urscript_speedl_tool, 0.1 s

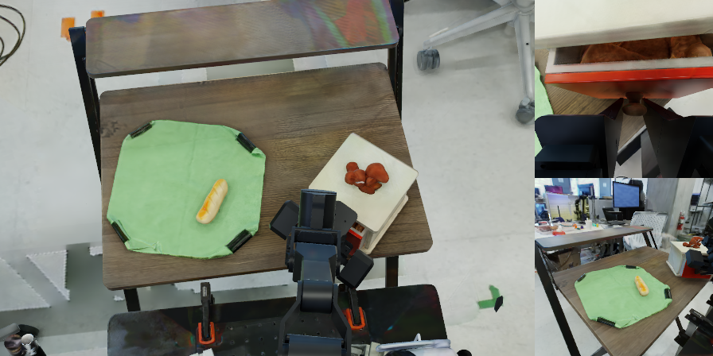R 107 1157 488, 20 83 51, 80 16 -57, 17. Camera 1204, 0 88 47, 100 0 0

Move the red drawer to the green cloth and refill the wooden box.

speedl(in_tool([-0.018, 0.008, -0.006, -0.01, -0.01, 0.02]), a=5)
rq_move(255)
